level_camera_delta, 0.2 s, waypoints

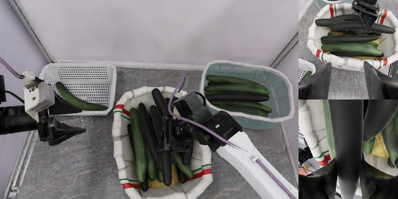R 53 660 192, -49 85 17, 87 49 6, 33. L -170 474 209, 90 32 29, 32 -2 -95, 53. Camera 888, 1 87 49, 100 -1 0

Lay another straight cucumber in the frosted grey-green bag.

R506486499501501503485 L500500500500500500500
